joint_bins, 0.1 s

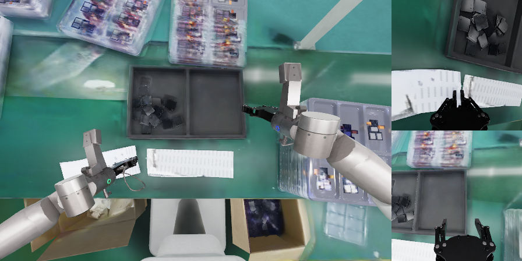R joints 73 64 -82 -113 131 32 -57, 464 -209 179, 47 15 -87, 4 -99 -14, 68. L joints -13 79 52 -131 -125 10 44, 287 219 54, 34 -27 -90, 24 -90 37, 9. Camera 289 16 751, 16 -4 -99, 1 -100 5

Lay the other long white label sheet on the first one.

128 128 128 128 128 128 128 252 125 116 131 128 134 133 134 0
